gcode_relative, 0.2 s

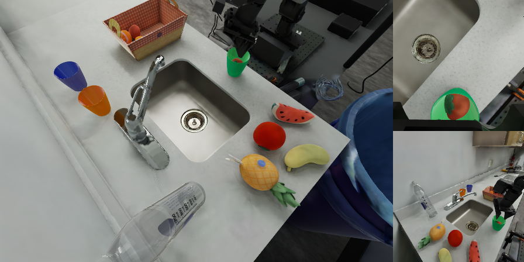R 302 10 100, 24 -19 -95, -75 -66 -6, 49. Camera 757 289 515, -30 -33 -89, -74 67 0

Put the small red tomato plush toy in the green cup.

G91 G1 X-2.2 Y-0.3 Z21.5 A0.1 B1.9 C0.0 S49.0
